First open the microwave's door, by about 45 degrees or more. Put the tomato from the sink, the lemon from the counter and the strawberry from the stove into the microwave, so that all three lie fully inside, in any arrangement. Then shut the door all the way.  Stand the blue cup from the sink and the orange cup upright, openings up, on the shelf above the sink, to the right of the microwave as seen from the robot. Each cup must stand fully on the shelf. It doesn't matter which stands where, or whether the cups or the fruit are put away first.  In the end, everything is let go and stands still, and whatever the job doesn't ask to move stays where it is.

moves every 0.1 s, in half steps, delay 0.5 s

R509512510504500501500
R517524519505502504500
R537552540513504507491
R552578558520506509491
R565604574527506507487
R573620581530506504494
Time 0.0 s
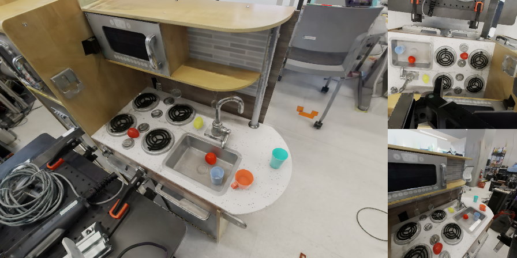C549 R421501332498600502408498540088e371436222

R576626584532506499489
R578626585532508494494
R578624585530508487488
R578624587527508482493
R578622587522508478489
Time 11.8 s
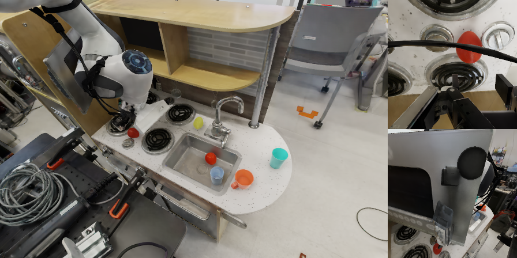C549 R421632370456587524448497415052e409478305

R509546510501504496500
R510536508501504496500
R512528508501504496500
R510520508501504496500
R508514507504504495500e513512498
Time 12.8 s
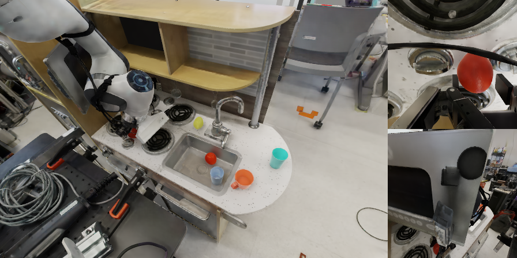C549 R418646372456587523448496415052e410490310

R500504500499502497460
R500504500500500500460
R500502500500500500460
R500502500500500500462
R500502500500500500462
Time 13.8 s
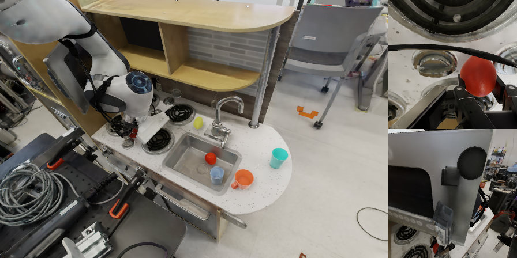C549 R419647372458587525447498415038e411490309

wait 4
R500486500
R501470498
R502430501501504503490
R504392501502508505490
R511346504505518515490
R513314500508528524490
R518302498515540535490
R521302495519548543490
R518308498521554543490
R511314506521558541490
R500316523519560536490e489392405
R490316535518562534490e467396412
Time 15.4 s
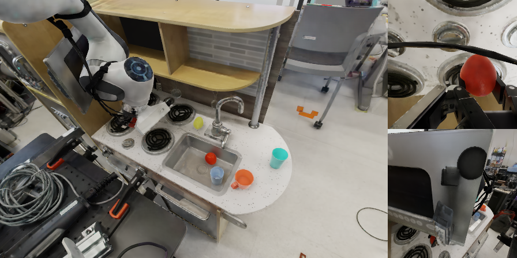C549 R422632377457584533440501420038e412481305

R489330549518562532490
R495348556518562527490
R503378565522560527490
R511402572527558526490
R518430581531554521490
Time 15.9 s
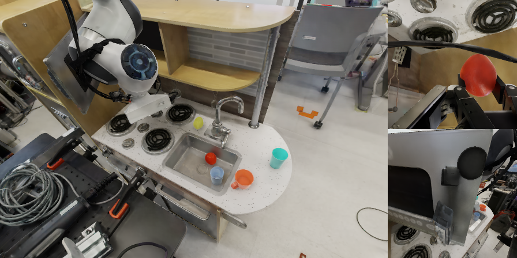C549 R430603384458567562416496447038e416465292

R527450592535550516490
R523476610530538511490
R515500626525526507490e487562572
R506520621516514503490e480570580
R503532613510504501490
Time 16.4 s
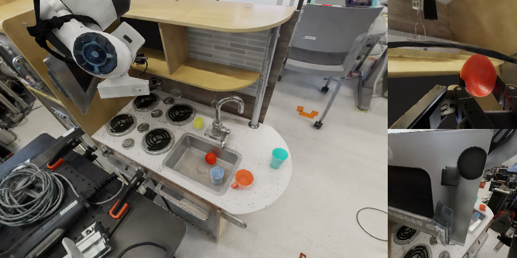C549 R432580399479549585402486484038e412457286

R501526587507500498490
R507518564
R510510537e479526531
R508506520e478514520
R503504510
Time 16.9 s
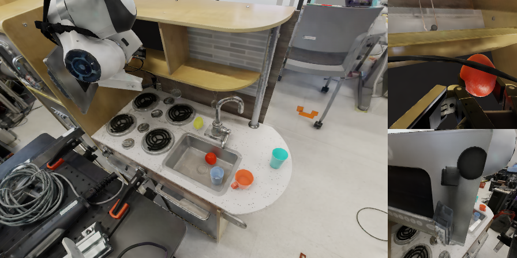C549 R435579417496536593402480504038e411464293

R501502504
hold
hold
R500502500501500504519
R500502500501500504519
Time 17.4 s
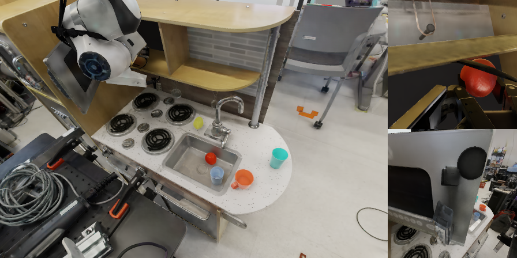C549 R435582427497533594402482503038e409471300

R500502500501498503519
R499498504501498503512e480500508
R497486508e481496506
R493482508
R491482507
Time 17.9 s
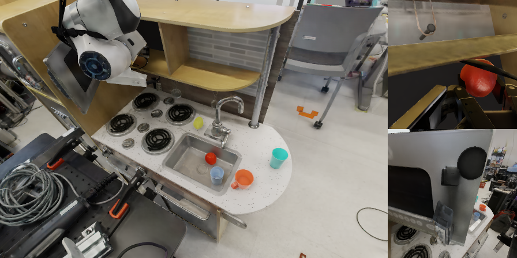C549 R435583427497534594402481504042e408471301

R494482504
R497484501
R499488497
R497490497
R497492497
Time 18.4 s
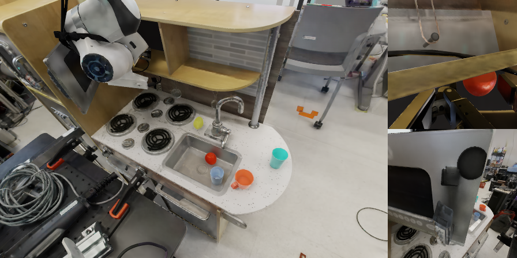C549 R436585427497534594402481504057e406472303

R495492496
R495494496
R496498494
R496502492
R496504492
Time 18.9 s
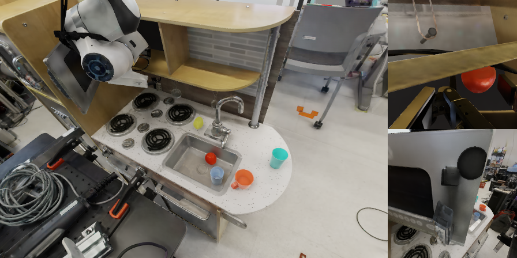C549 R436583428497533594402480504057e406472303

R498502493
R499500496
hold
hold
hold
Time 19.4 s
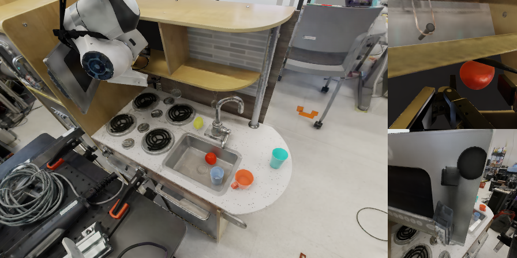C549 R435582428496533594402480503057e406472302

hold
hold
R502496484
R503488467
R507478431496500499500
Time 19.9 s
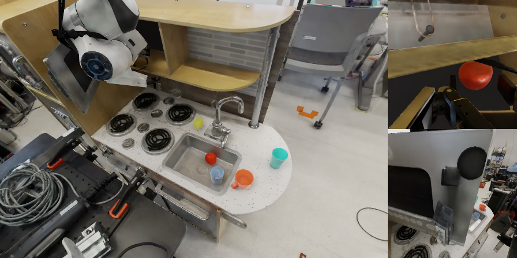C549 R435582427496533594402480503057e406471302

R511468398492500497500
R520464365483502494500e476410430
R526464342475502491500e470402417
R534478330463502489507
R535494328452502487507
R545520342445508487507
R554542358443514486500
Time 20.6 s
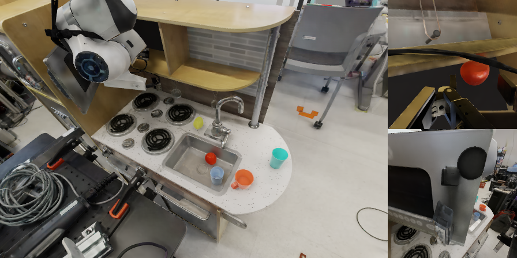C549 R436582418496537593402482504057e405466298

R565576387446522492500
R572602411447528494500
R585624439455530495500
R598640462461530495500
R617648488475526491500
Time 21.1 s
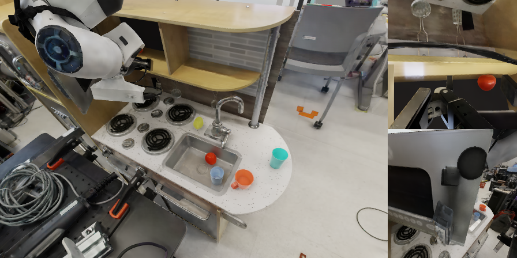C549 R446582387503561579401491511065e402453287

R628652503488522487500e526640613
R633648519498518482500e517650610
R630640535507512479500
R606626548507506479500
R588614552507502481500
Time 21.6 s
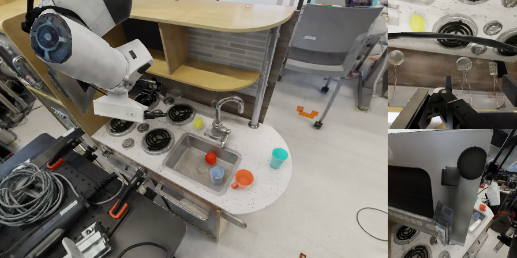C549 R459598368516581557404499528066e403458291

R562592552503498484500
R544574549503498486500
R528550542501498490500e496572528
R518534534501498492500
R510522527501498492500
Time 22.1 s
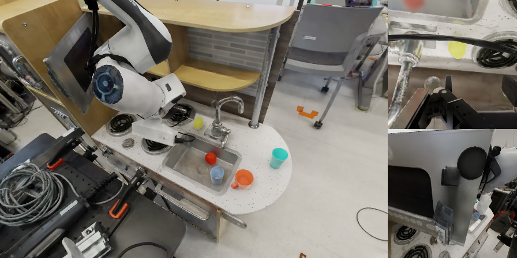C549 R480620366527579555408504539066e407477305

R507518524
R503518520
R504520518
R502520513
R503516510
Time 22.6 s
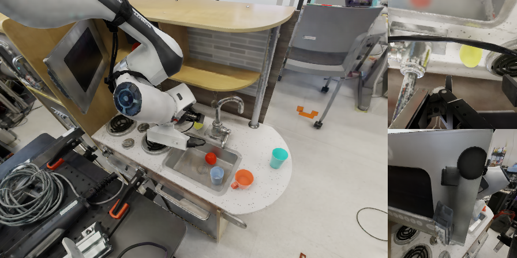C549 R486629370530578555408508539066e408489310

R503510503
hold
R502496501
R500494500
R498494499
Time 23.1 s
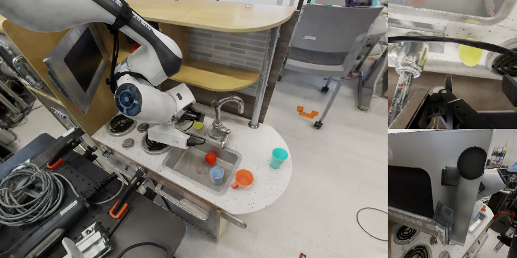C549 R486630373531577556409509539066e407491311

R497496497
R497496497
R497496497
R497496497
R497496497
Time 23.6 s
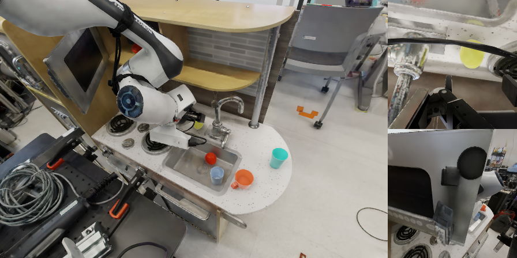C549 R487631373532577556408510539066e407493312

R497496497
R497496497
R497496497
R497496497
R497496497
R497496497
R496498499
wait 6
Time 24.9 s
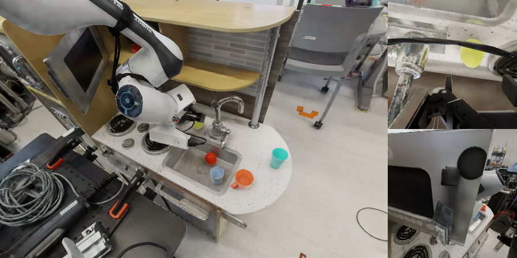C549 R487631373532577556408510539066e407493312

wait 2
R506514506
R508528513501500503500
R517554525
R525578536
R534592542
R536596542
R532584535
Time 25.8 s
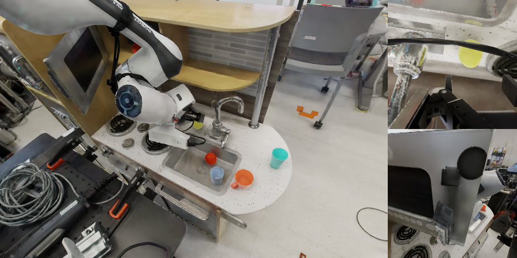C549 R486631373532577556408510539066e407493312

R528570529e507594509
R522550522e502570505
R518536515
R516526510
R515522505
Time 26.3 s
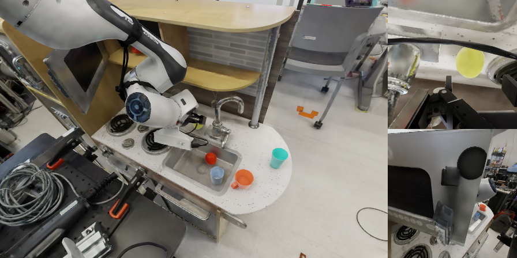C549 R488639378531576557408509538066e410501313

R514520503
R512522502
R508520501497500501460
R504516501499502502460
R501510503499502502460
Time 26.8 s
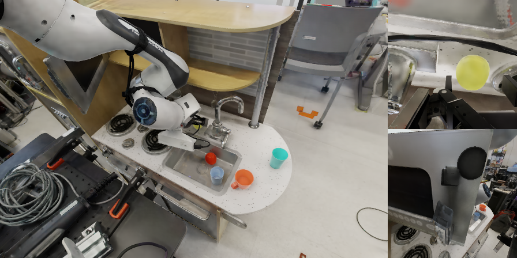C549 R490644381531576557408509538066e411509314

R499502502500502500460
R499496504500500500460
R497496501500500500461
R496498499500500500461
R496498499500500500461
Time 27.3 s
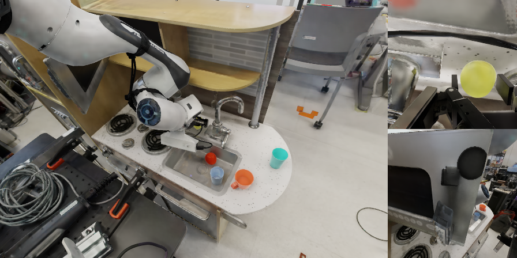C549 R491647381531577556408509538049e411512314

R496498499
R497498497
R497498497
R498498495
R498500495
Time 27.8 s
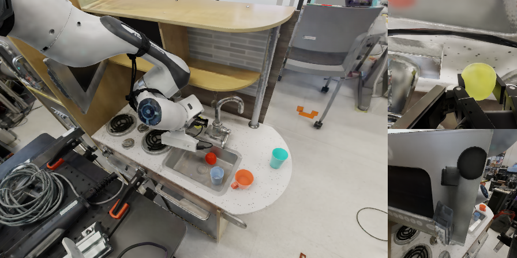C549 R491647382531577556408509538039e411513314

R498500495
hold
hold
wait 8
R499496502
R499496502
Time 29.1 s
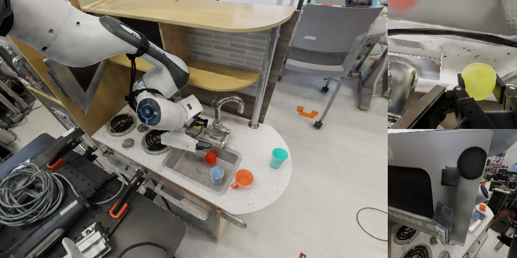C549 R491647381531577556408509539039e411513314

R499496504
R499496504
R501496504
hold
hold
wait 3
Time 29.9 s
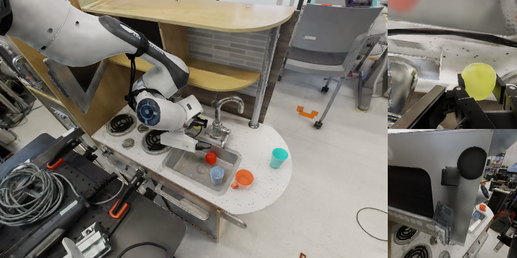C549 R491647381531577556408509539039e410512314

R494486492
R491472484
R475438468
R461408459500496500490
R439376451502494501490
R421356449504494501490
R401346450505492504490e434322460
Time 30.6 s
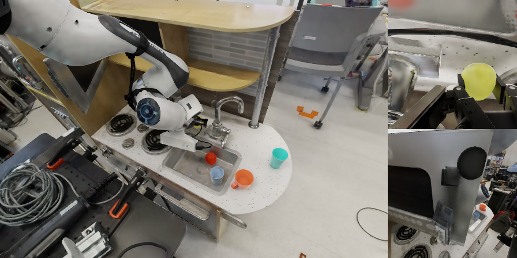C549 R491646381531577556408509539039e410510314

R389344453505490504490e431324444
R384344461507486505490
R382346469509484505490
R389344484515484505490
R398340496520482505490
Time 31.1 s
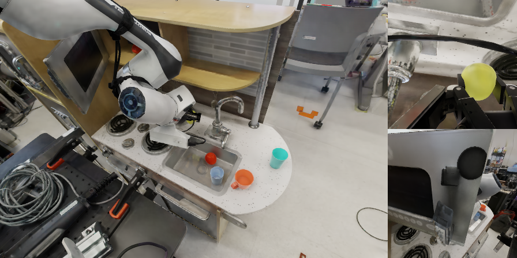C549 R484631375530576557407508537039e405493312

R412338522526480505490
R424336541533480503490
R442352575544478503490e483434426
R455370599552476503490e490464456
R473408626557476505490
